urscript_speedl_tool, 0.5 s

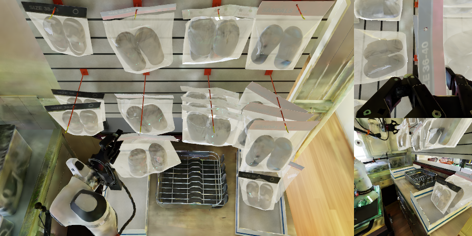R -208 839 535, 46 0 89, 0 100 0, 40. Camera 1504, 0 80 59, 100 0 0

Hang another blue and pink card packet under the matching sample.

speedl(in_tool([-0.006, 0.003, 0.023, 0.00, 0.00, 0.00]), a=5)
rq_move(255)
